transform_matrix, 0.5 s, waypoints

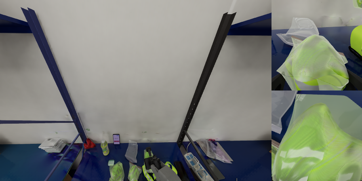R 507 -61 130, 47 12 -87, 25 -97 0, 62. L 414 83 37, 99 -12 -9, -12 -99 0, 81. Base. Camera 146 61 1008, 91 0 -42, 1 -100 0
right matrix: 0.845 0.250 0.473 0.507 0.218 -0.968 0.121 -0.061 0.488 0.000 -0.873 0.130; gripper: 0.062
left matrix: 0.090 -0.124 0.988 0.414 -0.011 -0.992 -0.124 0.083 0.996 0.000 -0.091 0.037; gripper: 0.081
base: 0.000 0.000 0.000

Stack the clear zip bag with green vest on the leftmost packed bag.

right matrix: 0.844 0.244 0.478 0.497 0.220 -0.970 0.107 -0.026 0.490 0.015 -0.872 0.126; gripper: 0.056
left matrix: 0.086 -0.121 0.989 0.419 -0.008 -0.993 -0.121 0.082 0.996 0.003 -0.086 0.036; gripper: 0.074
